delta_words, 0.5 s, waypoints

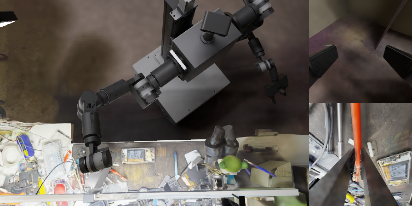R -206 1143 -105, 12 98 -15, 43 8 90, 8. L 872 1618 337, 45 65 -62, -81 1 -58, 86. Base. Head -52 25. Camera 1181, 0 98 18, 100 0 0

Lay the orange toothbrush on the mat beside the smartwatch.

R right 102 up 5 near 35 tipnear 3 ccw 14 tipleft 1 close 8 L right 0 tipaway 0 B500500500
